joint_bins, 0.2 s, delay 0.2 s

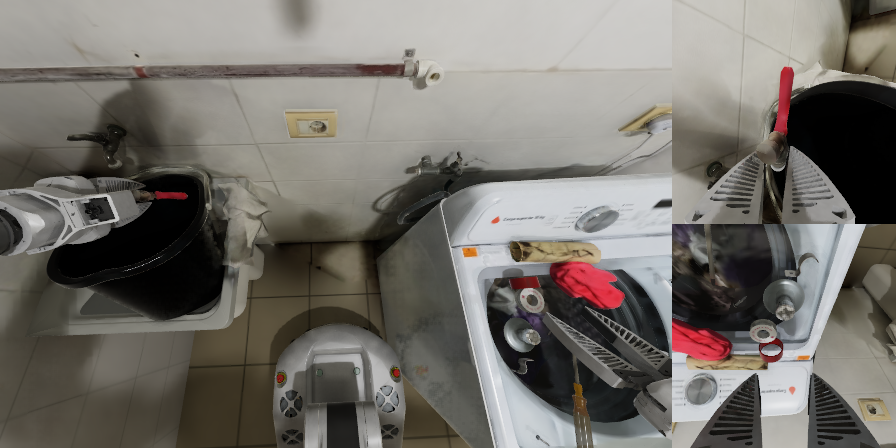R joints -102 -67 50 -124 -75 63 28, 511 -393 131, 72 11 -68, -10 99 5, 66. L joints 6 50 52 -71 26 22 -64, 776 428 117, 60 10 -79, -79 -12 -61, 28. Camera 532 23 560, 36 -2 -93, -3 -100 1

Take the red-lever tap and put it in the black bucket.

123 125 126 131 121 121 121 145 124 124 132 146 130 116 129 0
